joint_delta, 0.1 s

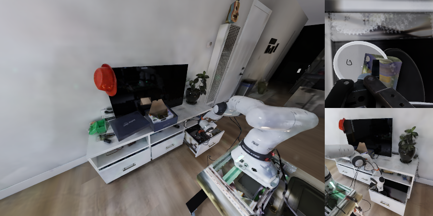R joints -31 100 2 -66 61 153 3, 457 -203 207, 21 38 -90, 98 -8 20, 70. Camera -24 638 1242, 73 -42 -54, -49 -87 2

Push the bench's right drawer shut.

R505498497499499503505498
